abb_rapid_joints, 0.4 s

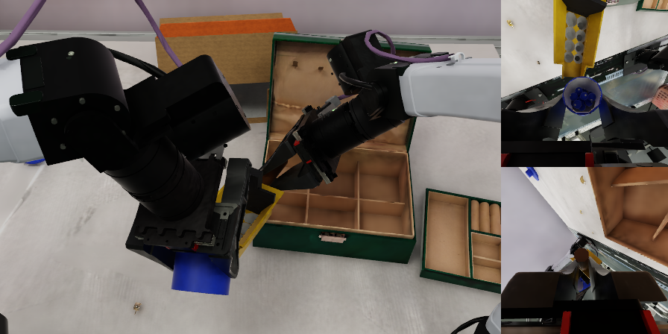R joints 26 96 61 -29 -45 63, 245 -23 135, -3 78 -62, -44 -57 -69, 18. L joints -73 76 75 -68 -6 -57, 77 41 200, 22 -32 -92, -26 -93 26, 60. Camera -246 -5 699, 67 0 -74, 1 -100 1
T_ROB_R: MoveAbsJ [26.0,95.6,61.1,-28.6,-45.4,63.0], vmax, fine, tool0;
T_ROB_R: g_MoveTo 17.9;
T_ROB_L: MoveAbsJ [-73.2,75.5,75.3,-67.6,-5.8,-56.7], vmax, fine, tool0;
T_ROB_L: g_MoveTo 59.8;

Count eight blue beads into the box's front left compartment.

T_ROB_R: g_MoveTo 4.8;
T_ROB_L: MoveAbsJ [-65.3,81.1,81.0,-73.2,8.8,-51.0], vmax, fine, tool0;
T_ROB_L: g_MoveTo 47.8;
